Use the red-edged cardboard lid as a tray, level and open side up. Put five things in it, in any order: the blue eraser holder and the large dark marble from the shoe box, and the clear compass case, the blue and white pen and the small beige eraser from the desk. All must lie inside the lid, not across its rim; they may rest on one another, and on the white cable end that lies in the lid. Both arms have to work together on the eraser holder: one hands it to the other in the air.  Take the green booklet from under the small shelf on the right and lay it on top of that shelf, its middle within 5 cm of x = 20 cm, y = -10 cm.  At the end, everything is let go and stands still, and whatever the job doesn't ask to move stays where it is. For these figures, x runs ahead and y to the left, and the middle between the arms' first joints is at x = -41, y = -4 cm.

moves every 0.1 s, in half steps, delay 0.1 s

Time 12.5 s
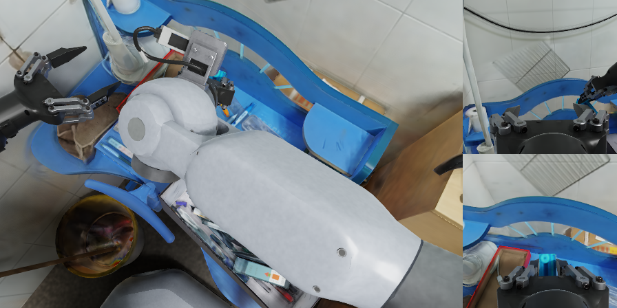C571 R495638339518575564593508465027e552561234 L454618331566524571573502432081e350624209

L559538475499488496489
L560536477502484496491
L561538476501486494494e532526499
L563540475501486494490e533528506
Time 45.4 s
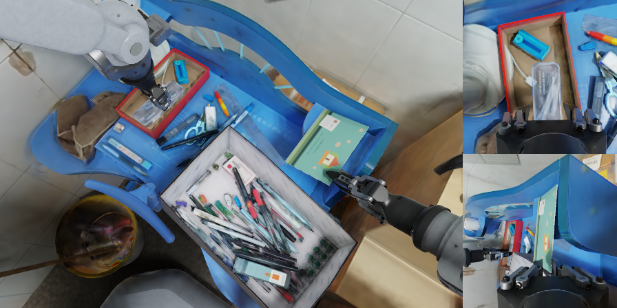C571 R544650294450564558557575466015e578541184 L456686349501599511575507434056e416535310

R506514498500500500495
R506512498
R504512499500500500505
R504510499500500500505
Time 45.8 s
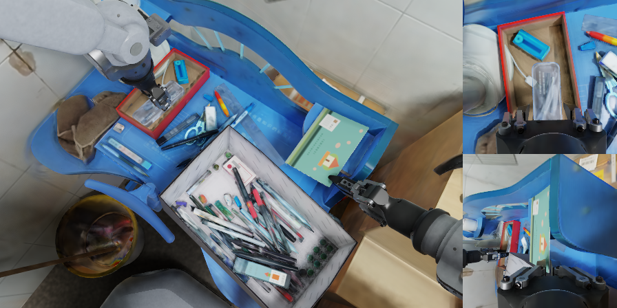C571 R545653293449564558556575466011e578543184 L456686349501599511575507434056e416535310

R503510500
R503510500
R503510500
R503508500
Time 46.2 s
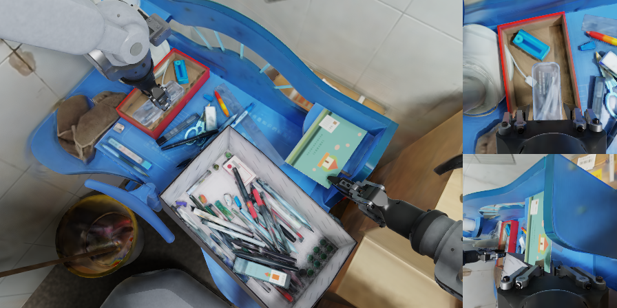C571 R545655293449564558556575466013e578544184 L456686349501599511575507434056e416535310

R503508500502502499505
R501508502502500499505
R499510498
R503510500
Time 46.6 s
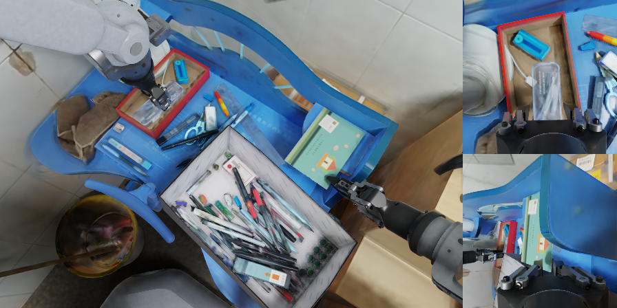C571 R545656293450564558557575467017e578545185 L456686349501599511575507434056e416535310

R501510502
R501510502
R501506502
R501502502500502500509
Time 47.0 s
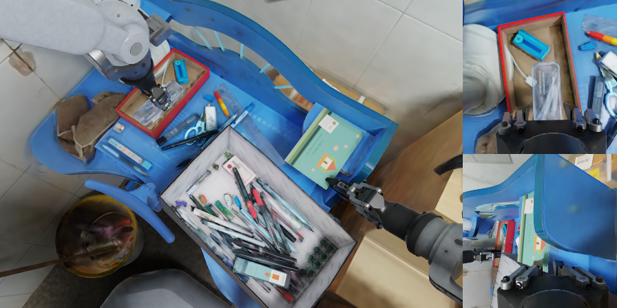C571 R545658293450564558557575466017e578546186 L456686349501599511575507434056e416535310

R501498502500502500509
R498498501500500500506
hold
R502498503
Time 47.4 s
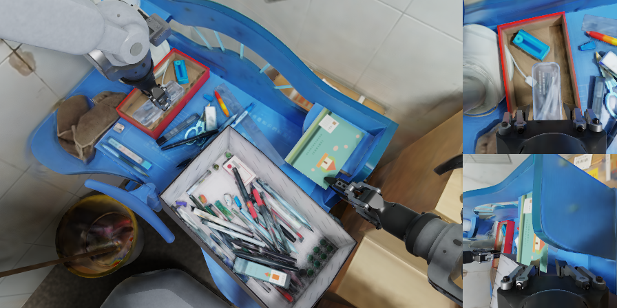C571 R545659293450564558557575466026e578546186 L456686349501599511575507434056e416535310

hold
hold
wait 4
R509490489
R519480479
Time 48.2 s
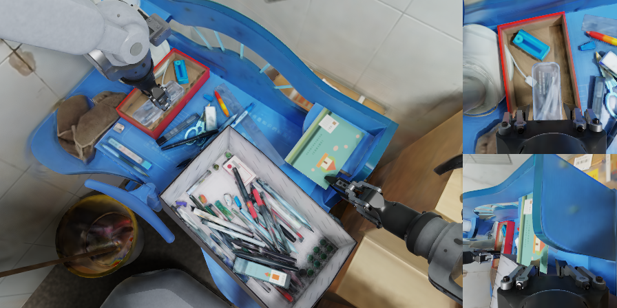C571 R546658293450564558557575467026e578546184 L456686349501599511575507434056e416535310

R527474473
R526474471
R533464464497504500500
R542454455496506498500
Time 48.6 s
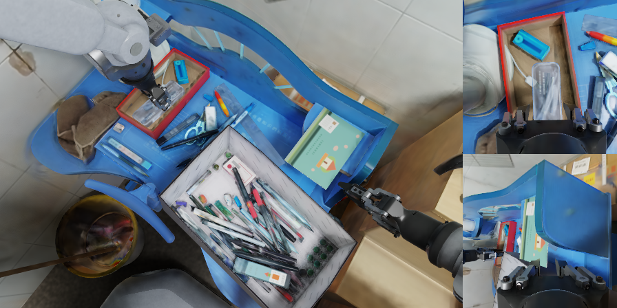C571 R551651287450565558557575465026e578541177 L456686349501599511575507434056e416535310

R553440450496508498500
R556434445493508497500e485450434
R556434448495508496500e481448442
R553438450495506496500
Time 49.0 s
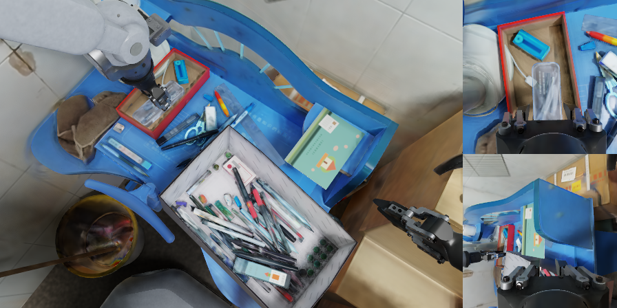C571 R562638277455568558556572460026e576533165 L456686349501599511575507434056e416535310

R541456458496506498500
R531468471
R512488482e482460516
R506502491e492480513
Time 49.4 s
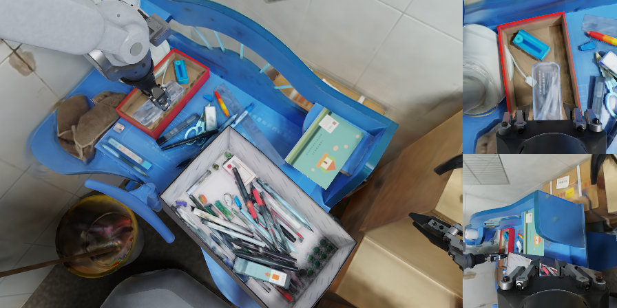C571 R569631271457569558556571457026e573525162 L456686349501599511575507434056e416535310

R502506496
hold
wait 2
L500482500
L499464498
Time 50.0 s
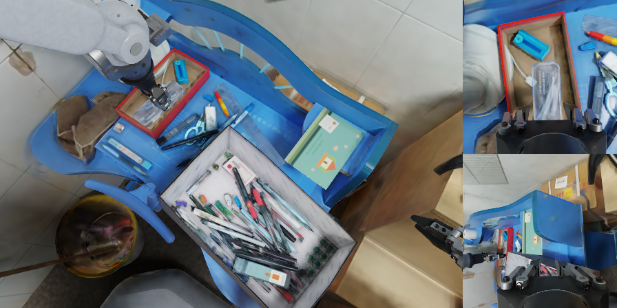C571 R569631270457569558556571457026e572523163 L456685349501599511575507434056e415533309

L482454488506500498500
L461456476512498499500
L444470459514498500482
L445478454517498500482
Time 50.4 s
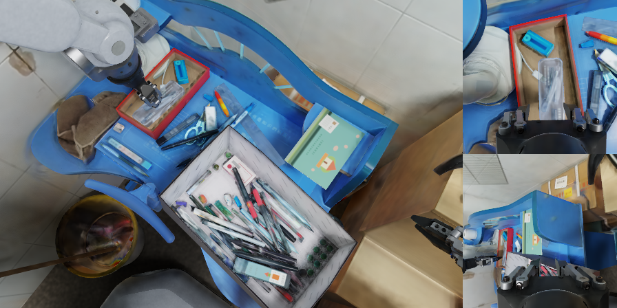C571 R569631270457569558556571457026e572523163 L450676347502598520576512435052e408526306

L450486455513498501488
L460494458509496499490
L462500468507494500493
L465506468506494501495
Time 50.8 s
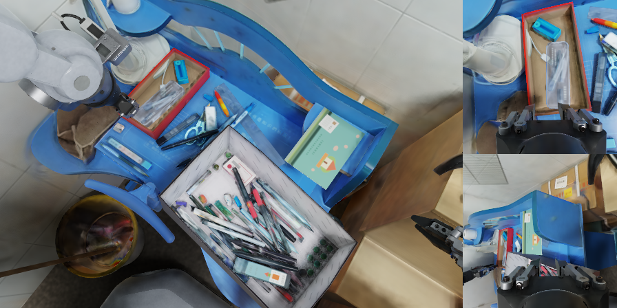C571 R569631270457569558556571457026e572523163 L441675339501596529577517439034e401521304

L475504476507496500500
L480502480506496501500
L483502483e478508501
L485502489501496502500e476508500
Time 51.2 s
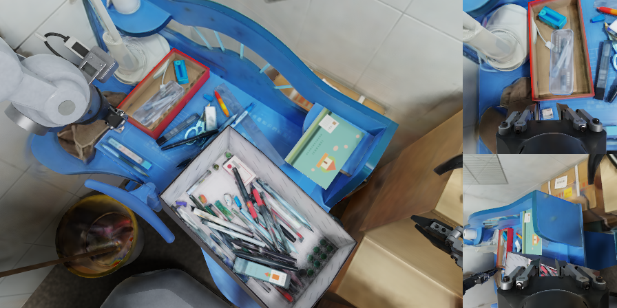C571 R569631270457569558556571457026e572523163 L437675336500594533579521442033e399521304

L489502491
L493502490502496499500
L487502489
L486502490502496499500
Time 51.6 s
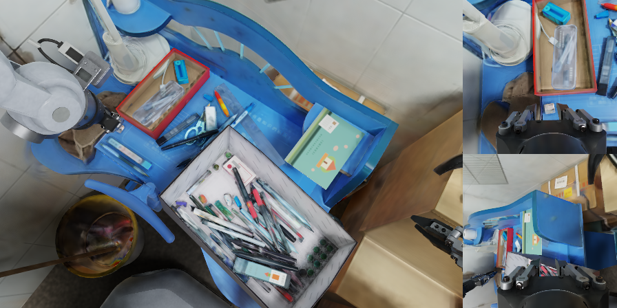C571 R569631270457569558556571457026e572523163 L435675334499594534580521444033e396522304

L492500496
hold
hold
hold
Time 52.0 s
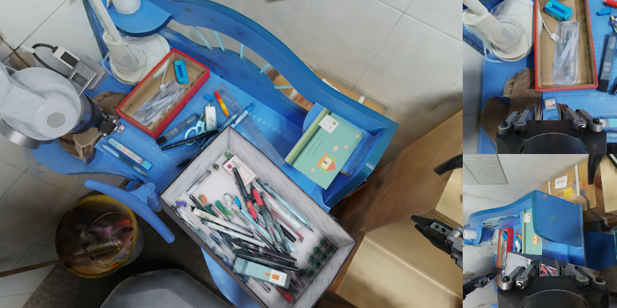C571 R569631270457569558556571457026e572523163 L434675333499594535581521445033e396523304

hold
L498518501
L497536500
L498542497
L502536499
L503530500
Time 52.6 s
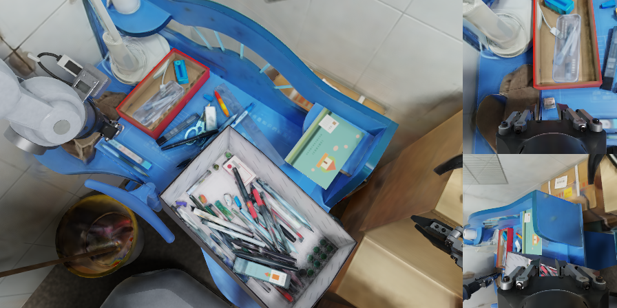C571 R569631270457569558556571457026e572523163 L433682333499594535581521446033e397528306

L503524500
L503518500
L503514500e497516507
L503508500500502500475e495512503
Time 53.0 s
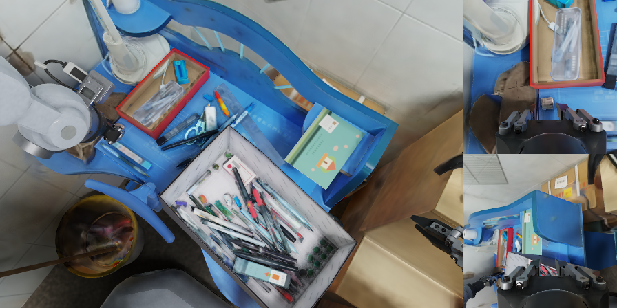C571 R569631270457569558556571457026e572523163 L433686333499594535581521445033e399531308

L502504499500500500475
L501500502500500500484
L501500502500500500490
L500502500500500500490
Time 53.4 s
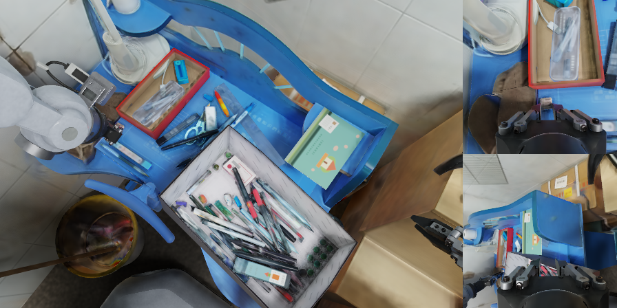C571 R569631270457569558556571457026e572523163 L433687333499594535581522445019e398532308

L500502500500500500490
L502482499
L503462500
L500454500
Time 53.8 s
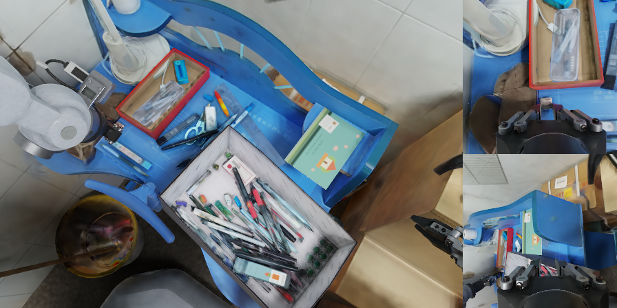C571 R569631270457569558556571457026e572523163 L434683333499594535581522445019e397530307

L497456500
L497476500
L499492498e486498498
L497500495e490504500
